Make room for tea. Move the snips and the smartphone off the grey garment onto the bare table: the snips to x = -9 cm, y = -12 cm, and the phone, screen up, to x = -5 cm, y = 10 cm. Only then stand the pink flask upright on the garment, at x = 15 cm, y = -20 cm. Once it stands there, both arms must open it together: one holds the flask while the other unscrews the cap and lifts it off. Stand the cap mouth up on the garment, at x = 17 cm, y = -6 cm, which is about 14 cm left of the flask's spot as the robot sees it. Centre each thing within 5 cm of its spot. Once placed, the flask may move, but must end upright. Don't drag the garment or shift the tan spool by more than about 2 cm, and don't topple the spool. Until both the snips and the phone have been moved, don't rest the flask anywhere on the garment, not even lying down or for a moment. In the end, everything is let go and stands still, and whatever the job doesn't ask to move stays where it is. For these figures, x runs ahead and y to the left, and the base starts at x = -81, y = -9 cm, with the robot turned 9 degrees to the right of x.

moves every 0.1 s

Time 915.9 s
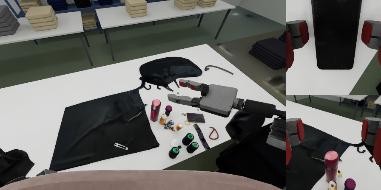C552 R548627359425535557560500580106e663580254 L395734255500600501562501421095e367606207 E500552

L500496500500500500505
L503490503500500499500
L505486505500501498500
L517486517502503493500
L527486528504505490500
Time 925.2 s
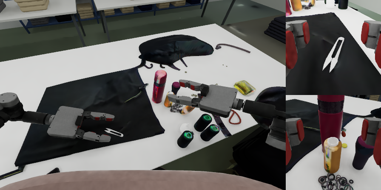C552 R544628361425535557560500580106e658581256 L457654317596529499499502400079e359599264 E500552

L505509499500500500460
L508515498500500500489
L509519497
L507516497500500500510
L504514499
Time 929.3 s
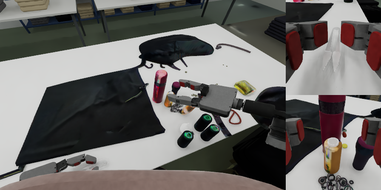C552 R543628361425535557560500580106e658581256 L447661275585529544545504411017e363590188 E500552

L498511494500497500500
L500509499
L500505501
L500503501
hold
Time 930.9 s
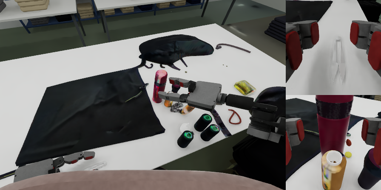C552 R531632369423535554557499582106e649585268 L444656277586536537538504408061e356584192 E500552

R485504512501499500500 L487478518498517514500
R486504509 L486477520499519515500
R489504507 L486476521499520515500
R491503506 L486476521499519515500
R494502504 L485477522499520516500
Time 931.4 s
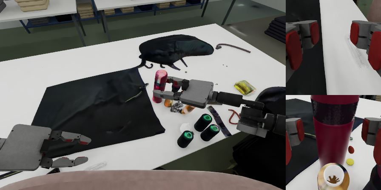C552 R525634373422534553556499583106e644587273 L438645286582557509507506400061e336572223 E500552

R497501503 L485476523499520515500
R499501501 L484478521499518515500
L484479521498517515500
L489487513498512511500
L495492508499508507500
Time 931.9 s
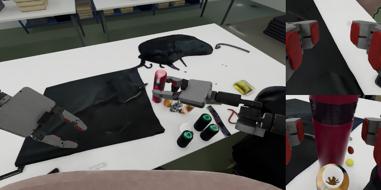C552 R524634374423534553556499583106e643588274 L430633298563576484474501404061e346530264 E500552

L497497504500504503500e508497510
Le500504502
hold
hold
hold
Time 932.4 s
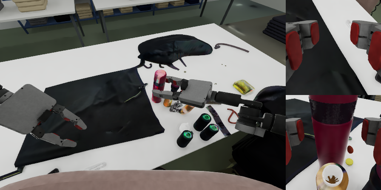C552 R524634374422534553556499583106e643588274 L430632298561577482471501404061e348529267 E500552

R499500500500500500460 L500498501501502501540
R499500500500500500460 L500496504502504501540
R498500500500499500460 L501491509504510503514
R497500500500500500462 L501488512506514504500
R496500502500500500478 L502486514507515504500e519497518
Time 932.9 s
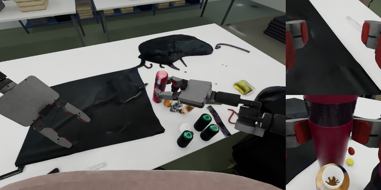C552 R523635374423535553556499583047e643588274 L430628302554581478456506410100e355525273 E500552

R495500502500500500484 L502486515507516504500e519500518
R496500502500500500483 L503486515508516504500
R497500501500500500483 L503486515508516505500
R499499501 L502486515507516505500
R499498501 L502485515507516504500e524500515
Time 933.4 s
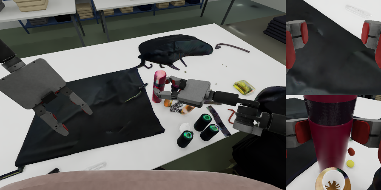C552 R522635375423535553556499583047e641588276 L430620311540588476431512429100e369522281 E500552

R497493502 L502485515507516504500e523502514
R495489503 L503486514507517504500
R487488499 L503486514508516504500
R480488495500499500490 L503486515508516505500
R467493487500497501490 L502486515507516505500
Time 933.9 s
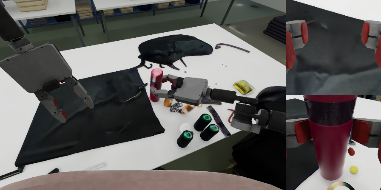C552 R516632374423536553556499583047e639588278 L431612318525594478411513456100e384520287 E500552

R457497482500497501490 L502486515507516504500
R451498478500497501490 L502486515508516504500
R450498477500497500490 L502486514508516505500
R450498476500497500490 L502485515507516505500
R450498476500496501490 L502485515507516504500
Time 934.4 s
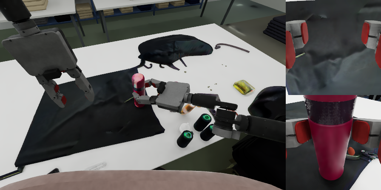C552 R491632363420536548551498586047e624597280 L432604327511598486401510486100e400518288 E500552

R449497476499496501490 L503486515508516504500e524500499
R450498477499497501490 L502486514508516505500
R449496476500497502490 L502486513507515504500
R450498477500497501490 L502486514507514504500
R449498477499497500490 L502490510505511503500
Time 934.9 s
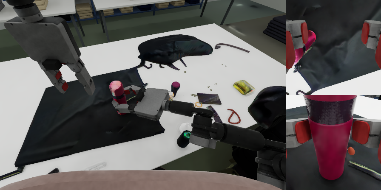C552 R465633350417536543546499589047e603607278 L433597334502600498401502515100e410517286 E500552

R450498477499497501490 L501494506503507502500
R450497477500497501490 L500497503501503501500
R451499477500497500490
R452498478499497501490 Le496502502
R455499479499497501490 Le493501502
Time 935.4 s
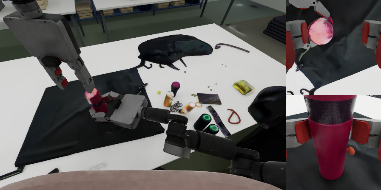C552 R441633340415536538541500591047e581610272 L432595335500600500402500519100e414518286 E500552

R469503485 L502501499e494500501
R481506491 Le494499500
R491508496 Le493499501
R497507499 Le493499501
R500505500 Le493499501
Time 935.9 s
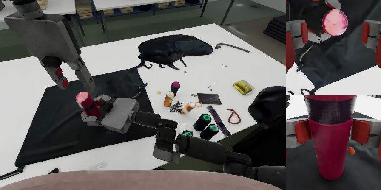C552 R432635335414535537539500592047e573609268 L433595335500600500402500520100e414518287 E500552

R500503500e503499503 Le493499501
Re503499504 Le493498500
Le493498500
Le493498500
Le493498500
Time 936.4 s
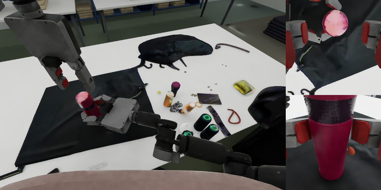C552 R432635336414535537540501592047e573609269 L433595335500600500402500520100e413518287 E500552

Le493498500
R501500500501499500540 L499504500e485497501
R502500499500499500540 L499507499e478496502
R503500499500500500538 L499513499e471497502
R503499499500500500511 L498519498
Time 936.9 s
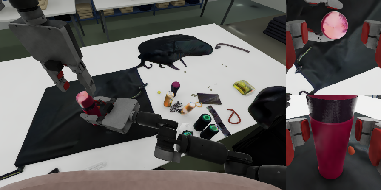C552 R432635335414535537539500592085e574609269 L432598335500600500402500519100e407518287 E500552

R503502498 L497521498e472503503
R503504498 L498521498501501500500
R502508499 L499518499
R501510500 L499516499
R500511500 L499514500
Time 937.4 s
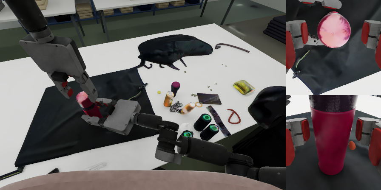C552 R433638335414535536539500592088e575610268 L432609334500600500402500520100e396520289 E500552

R500511500 L499512500
R501509500 L500509500
R500505499e504500504 L500505500
R500502500e504499505 L500502500
hold
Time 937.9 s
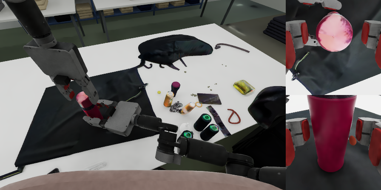C552 R434641335414535537539500592088e575611268 L432613334500600500402500520100e395521290 E500552

hold
hold
R499501500500500500460
R497501501500500500460
R496502501500500500464
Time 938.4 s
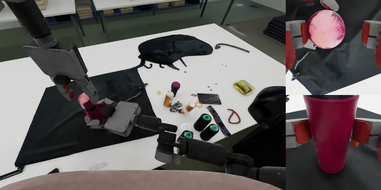C552 R433642335414535536539500592047e575610268 L432613334500600500402500520100e395521290 E500552

R495502502500500500484
R495502502500500500483
R496502501500500500483
R499501501e501498505
Re503498505
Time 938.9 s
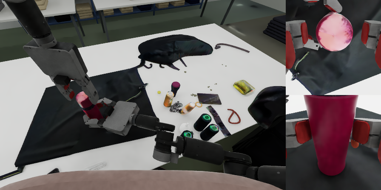C552 R431642336414535537539501592047e573609268 L432613334500600500402500520100e395521290 E500552

hold
hold
hold
hold
hold
L500501501500500500460
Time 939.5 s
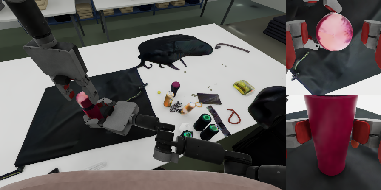C552 R431642336414535537539500592047e573609269 L432613334500600500402500520100e395521290 E500552

L500501502500500500460
L501501502500500500463
L501501503500500500468
L500503502500500500483
L500504501500500500487
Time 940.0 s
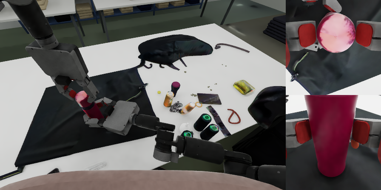C552 R431642336414535537539500592047e573609269 L432614334499600500402499520043e396522290 E500552

L500503501500500500487
L500502501500500500487
L501501500500498500490
L501501500500497500490
L500501500500483500490
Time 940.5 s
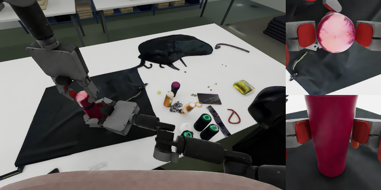C552 R432642336414535537539500592047e573609269 L432614335499600500401499514042e396522290 E500552

L500500501500470500490
L500500501500464500490
L500500501500461500490
L499500501500460500490
L499500501501460500490
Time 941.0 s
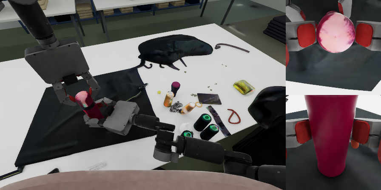C552 R431642336414535537539500592047e574609269 L432614335500600500416500445042e397520289 E500552

L500500500501460500490
L499500501500461500490
L499499501500462500490
L500499501500461500490
L499499500500461501490
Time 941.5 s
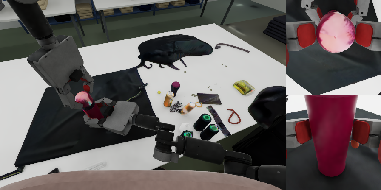C552 R431642336414535537539499592047e574609269 L432614335500600500478500403042e399516287 E500552

L499498500500461500490
L499497501500462500490
L499498501500462500490
L500498501500469500490
L499498500500477500490
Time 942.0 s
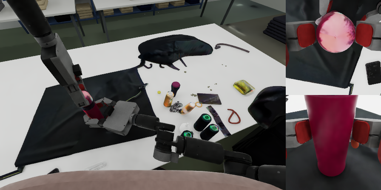C552 R431642336414535537539500592047e574609269 L432613335501600500538500408042e401513285 E500552

L500499500500488501490e499502501
Le498504502
hold
hold
hold
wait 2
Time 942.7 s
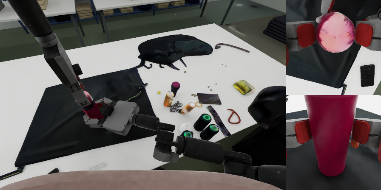C552 R431642336414535537539500592047e574609269 L432613335500600500548500412042e401514286 E500552

L500500500500500500540
L500500500500500500540
L500499500500500499540
L500499500500500499528
L500499501502502496516
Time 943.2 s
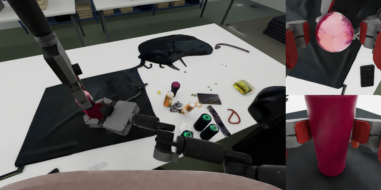C552 R431642336414535537539500592047e574609269 L432613335500600500548500412096e401514286 E500552

L499499500503504493500
L498500498504507488500
L499500500506509483500
L498500499507510480500
L498501499508510479500
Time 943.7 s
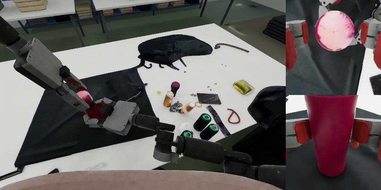C552 R431642336414535537539500592047e573609269 L432613335529595509532499405100e370517278 E500552

L498501499508509479500
L498501498507508477500
L499501499505505476500
L498501500504503476500
L498501500505503475500
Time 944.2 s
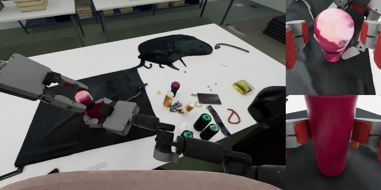C552 R431642336414535537539500592047e573609269 L432614335564576512519500402100e346537267 E500552

L498501500504502475500
L498502500504500476500
L498502499504499476500
L498503498504496477500
L498503500505493477500
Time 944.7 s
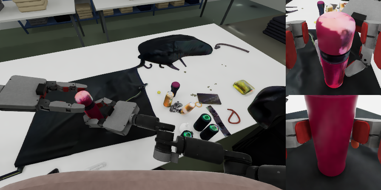C552 R431642336414535537539500592047e573609269 L431614336592535520520503402100e341559259 E500552

L498503498505491478500
L499503498505489477500
L498503498505487479500
L500502497504486481500
L499502498504483486500
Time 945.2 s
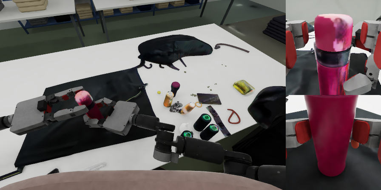C552 R431642336414535537539500592047e573609269 L432614335591497542542502409100e344586242 E500552

L499501499503480490500
L498500499503478494500
L499501497502476496500
L499498498502478497500
L500501496501481497500
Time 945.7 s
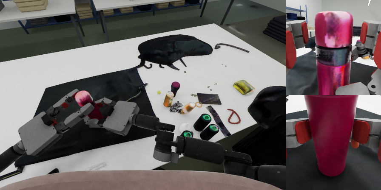C552 R431642336414535537539500592047e573609269 L431615335568486572572501431100e351596213 E500552

L499499498501487497500
L499498499501492498500e526511476
L499500500500496500500e517508486
hold
hold
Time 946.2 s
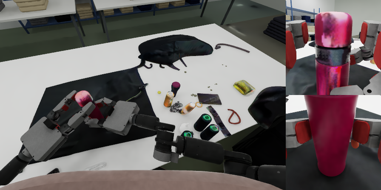C552 R431642336414535537539500592047e573609269 L431615334557484580581499442100e361601202 E500552

hold
hold
L500499500500500500460
L500499501500500500460
L500500501500500500463
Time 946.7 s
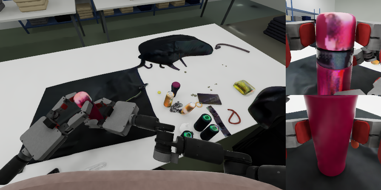C552 R431642335413535536538499592048e573609269 L431614335557484581582499442049e362601202 E500552

L500500501500500500469e512507495
L501500502500500500484e515509495
L501500504501499500487
L502499503500500500487
L502500502500500500487
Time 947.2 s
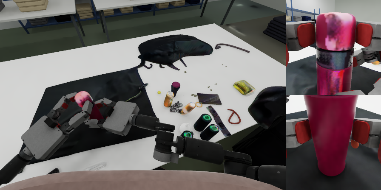C552 R431642335414535536539501592047e573609269 L432614336557484581582500442043e365604201 E500552

Le509505498
L500499501e509505497
L499493501
L500487500
L500483500
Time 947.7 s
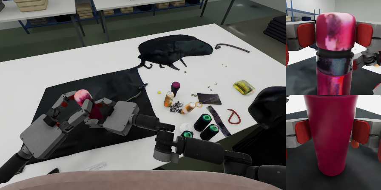C552 R431642336414535536539500592047e574609269 L432612336557483581582500442043e367604200 E500552

L500480500
L501483499
L501488499e500497496
L500494500e502500497
L499498500
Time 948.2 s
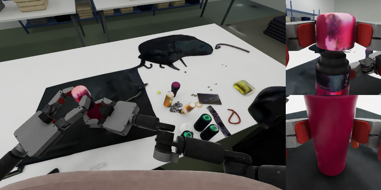C552 R431642336414535536539500592047e574609269 L432605336557484580581500442043e364601198 E500552

hold
hold
hold
R499500499500500500540 L496500499499499499490
R499500500500500500540 L492500498498499497490
R500501500500500500540 L483500494496497494490
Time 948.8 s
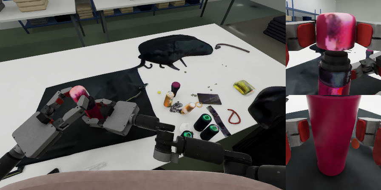C552 R431642336414535537539500592083e574609269 L430605335555484582582496443043e365600196 E500552

R500500500500500500528 L476500491495495492490
R500500500500500500518 L473503490492495488490
R500500500500500500505 L470504490489495484490e513490477
R501499499 L473507491485498478490e510490481
R502499499 L477509491482500474490
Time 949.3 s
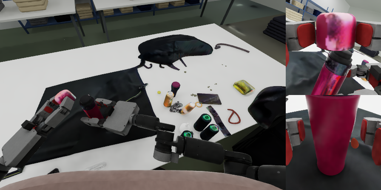C552 R432642336414535537539499592106e574610269 L416606330545486588578458453043e369595186 E500552

R506497497 L480512492480501471490
R511496495 L483514493479502468490e493488494
R516494493 L484514494479503468490e494491497
R520493491 L482514494480503468490
R522492490 L482514494479503468490
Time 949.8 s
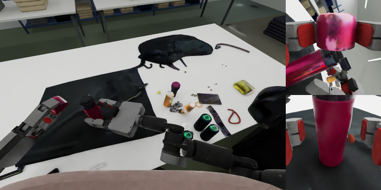C552 R438639333414535537539499592106e579613266 L407613327543493590539411475043e364588184 E500552

R523492490500501501500 L483514494479503468490
R520493491 L486516494479502468490e491492502
R517495493 L488519496479501468490e496497501
R511496496 L492521498480499468490
R508498497 L495524499479498468490
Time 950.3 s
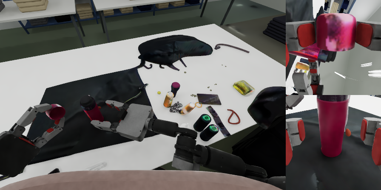C552 R448637329414534538540500592106e587618260 L400625324544503590471406518043e357583187 E500552

R504498498 L499524499478497468490
L500526499478496468490e502503501
L501526500479496468490
L501526500479496468490
L501527500479497468490
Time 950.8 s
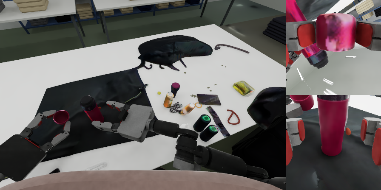C552 R449638329414535538540500592106e588618260 L400640324543513589422455544043e356585190 E500552

L500527500479497469490
L500525501483497475490
L500526501487498480490
L500525500492499488490
L500523501496499494490e512519504
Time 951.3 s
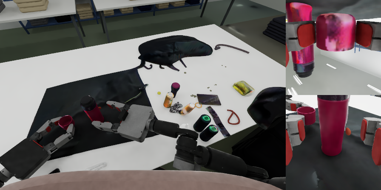C552 R449638329414535538540500592106e588618260 L400654323545520587411499546043e354589195 E500552

L500519501e516519500
L499516502
L500510501
L500507500
L500504500e512509497
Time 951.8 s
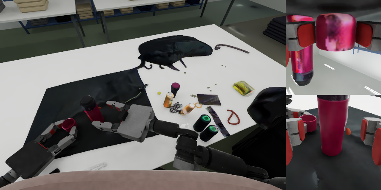C552 R449638329414535538540500592106e588618260 L400662323545520587411501546043e359596196 E500552

L500502501e513508496
L499499502
hold
hold
hold
